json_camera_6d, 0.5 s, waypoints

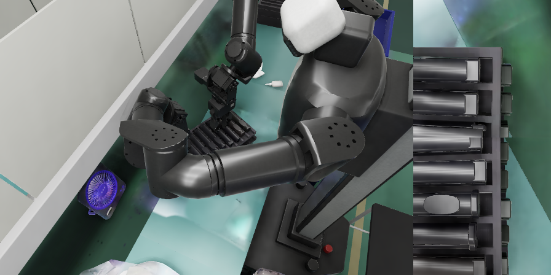R 53 -36 1052, 1 56 83, 78 -52 34, 26. L -98 67 990, 1 56 83, 78 -53 34, 29. Camera 1024, -1 -56 -83
{"right": {"position": [0.053, -0.036, 1.052], "rotation": [-0.624, -0.644, 0.442, 0.781, -0.521, 0.344], "gripper": 0.026}, "left": {"position": [-0.098, 0.067, 0.990], "rotation": [-0.629, -0.641, 0.439, 0.777, -0.527, 0.344], "gripper": 0.029}}

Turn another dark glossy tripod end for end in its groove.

{"right": {"position": [0.053, -0.033, 1.056], "rotation": [-0.624, -0.644, 0.443, 0.781, -0.520, 0.345], "gripper": 0.026}, "left": {"position": [-0.098, 0.066, 0.987], "rotation": [-0.629, -0.642, 0.439, 0.778, -0.524, 0.348], "gripper": 0.028}}
